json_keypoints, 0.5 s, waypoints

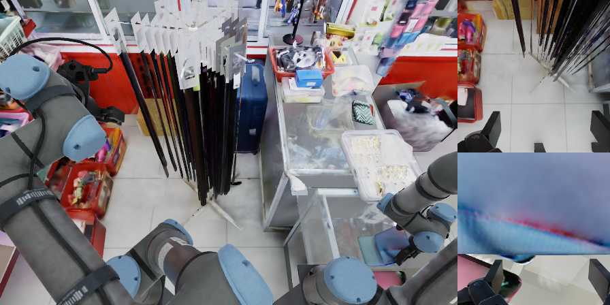R 138 -727 23, -29 4 -96, 37 -92 -15, 83. L 371 365 614, 45 -2 -89, 0 -100 2, 87. Camera -134 36 1196, 57 -2 -82, -1 -100 2
{"right": {"points": [173.3, -732.1, 137.5, 119.4, -679.9, 30.6, 157.3, -774.6, 15.0]}, "left": {"points": [316.6, 366.9, 721.1, 370.9, 311.6, 615.0, 370.6, 418.6, 613.0]}}

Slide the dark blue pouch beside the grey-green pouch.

{"right": {"points": [220.3, -709.7, 134.1, 178.1, -647.2, 27.4, 195.9, -748.1, 11.6]}}
